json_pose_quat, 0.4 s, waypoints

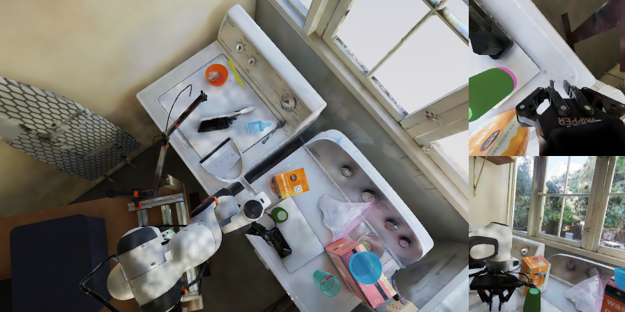R 393 113 33, 1 0 -100, -93 36 -1, 28. Camera 320 123 1345, 4 19 -98, 98 -20 1
{"arm": {"position": [0.393, 0.113, 0.033], "rotation": [0.005, -0.566, 0.825, -0.001], "gripper": 0.028}}

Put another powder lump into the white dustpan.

{"arm": {"position": [0.401, 0.110, 0.026], "rotation": [0.000, -0.569, 0.822, 0.001]}}
